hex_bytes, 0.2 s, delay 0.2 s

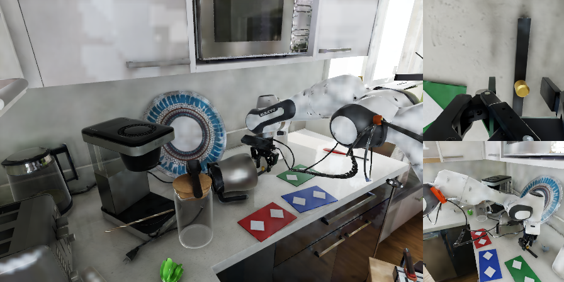R 229 550 982, 1 100 -1, -70 1 72, 56. Camera 576, -1 38 92, 100 3 0

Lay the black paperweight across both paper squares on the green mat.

8008008008008008005D0
